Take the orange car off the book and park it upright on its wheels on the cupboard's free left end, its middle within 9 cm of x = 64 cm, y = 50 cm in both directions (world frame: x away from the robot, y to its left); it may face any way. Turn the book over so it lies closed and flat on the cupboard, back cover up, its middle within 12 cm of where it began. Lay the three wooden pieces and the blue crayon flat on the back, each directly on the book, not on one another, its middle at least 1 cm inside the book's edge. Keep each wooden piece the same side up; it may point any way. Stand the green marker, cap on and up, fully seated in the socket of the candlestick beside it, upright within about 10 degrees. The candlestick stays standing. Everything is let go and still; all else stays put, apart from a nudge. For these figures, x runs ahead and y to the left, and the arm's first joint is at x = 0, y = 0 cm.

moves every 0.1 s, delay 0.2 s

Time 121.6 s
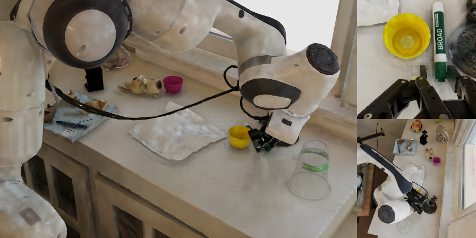C533 R552673484485588545592495540034e460565415

R505504505
R505504505
R505504504
R505503503
R504502501
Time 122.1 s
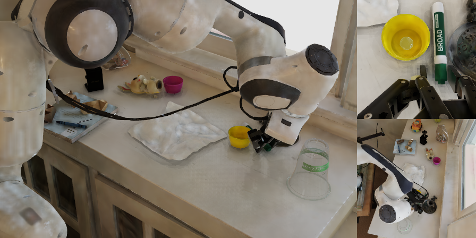C533 R552674485485588545592495540034e461566415

R503500499
R501501498
R499501498
R498501498
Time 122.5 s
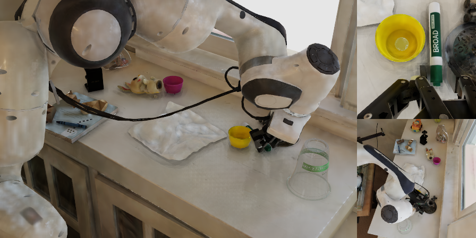C533 R553675486485588545591495540034e461567417

R498501498
R498501498
R498501499
R498501499
R498501499
R498501499
R498501499
R498501499
R498501499
R498501499499499501465
R498501499499499501465
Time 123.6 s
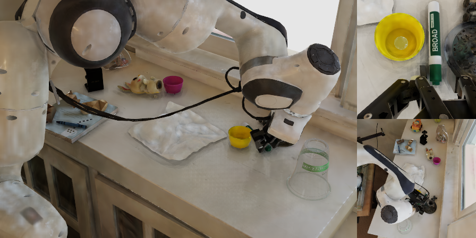C533 R554675486486588545591494540034e461567417

R499501499499500500469
R501501500499500499478
R501501500499500499483
R501501500499500499483
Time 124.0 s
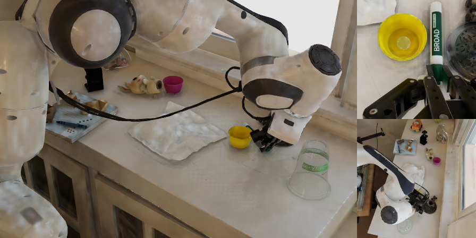C533 R553675485484588545591496541017e461567417

R501501500499500499483
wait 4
R502495498
R504490495
R507477490
R509464486498500499490
R508451489495499496490
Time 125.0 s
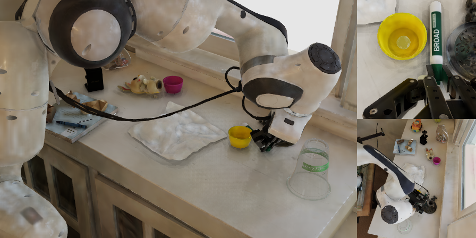C533 R553674485485588544591495542017e461566416

R503441495492499495490
R498434504488498492490
R495431510485497489490
R495431512483496488490
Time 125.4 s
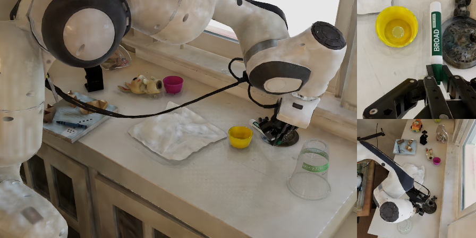C533 R558665482490593537589492545017e459565415

R495432512482496487490
R497435509482496487490
R499438507481497486490
R501444506481497486490
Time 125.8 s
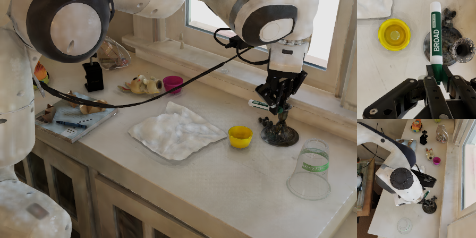C533 R557647487504598519583487554017e454562413

R502450505481497486490
R503461505481497486490
R504470505480497486490
R506480505480497486490
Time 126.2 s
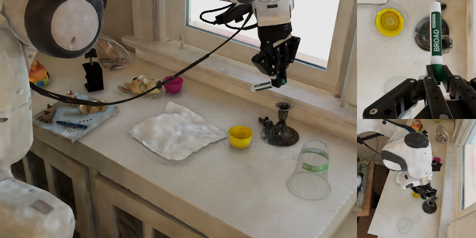C533 R558632491521598500576484563017e451562415

R507487506480498485490
R508490506480498485490
R507491505479498485490
R507490505480497485490
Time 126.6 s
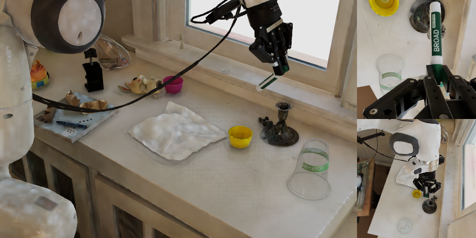C533 R560628494538591482569485571017e450564420

R507489505480497484490
R507489504480497484490
R507489503480498484490
R507489503481498484490
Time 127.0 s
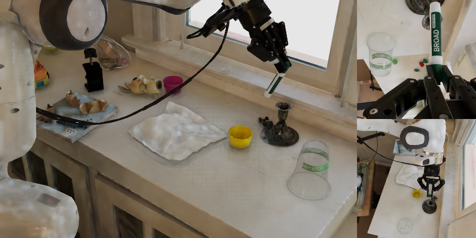C533 R562627497554577467561490578017e449566426

R508489503481498484490
R506489500487499488490
R506490498489500490490
R505491496490501491490
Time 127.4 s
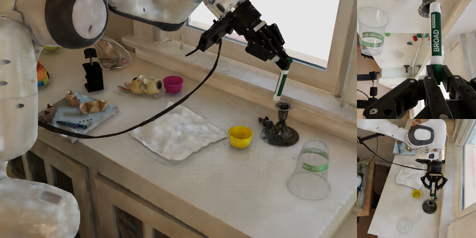C533 R564627500569559458554497584017e447569432

R504494494493502493490
R502498493496503496490
R501501493498503497490
R501498491499503498490
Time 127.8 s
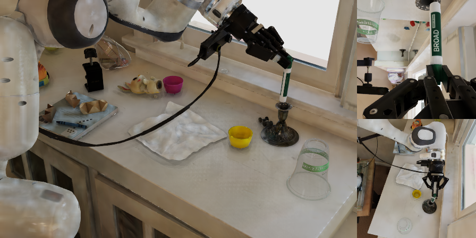C533 R565627502574549455552501586017e447571435

R500496491500503499490
R499495491500503499490
R499494491501503499490
R499494491501503499490
